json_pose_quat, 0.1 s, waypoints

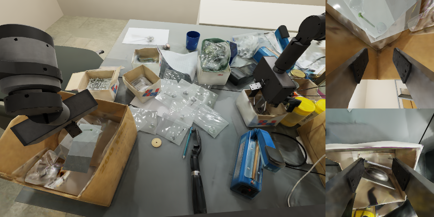R 536 -419 84, 1 0 -100, 100 -4 1, 49. L 421 259 184, 45 38 -81, -62 78 2, 41. Base. Head -3 54. Camera 153 -8 585, 59 -4 -81, -7 -100 0
{"right": {"position": [0.536, -0.419, 0.084], "rotation": [0.005, 0.721, 0.693, 0.005], "gripper": 0.049}, "left": {"position": [0.421, 0.259, 0.184], "rotation": [0.288, -0.310, 0.899, 0.109], "gripper": 0.041}, "base": [0.000, 0.000, 0.000], "head": [-0.060, 0.949]}

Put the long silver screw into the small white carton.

{"right": {"position": [0.533, -0.420, 0.054], "rotation": [0.001, 0.718, 0.696, 0.001], "gripper": 0.045}, "left": {"position": [0.427, 0.245, 0.234], "rotation": [0.290, -0.316, 0.897, 0.105], "gripper": 0.048}, "head": [-0.058, 0.937]}
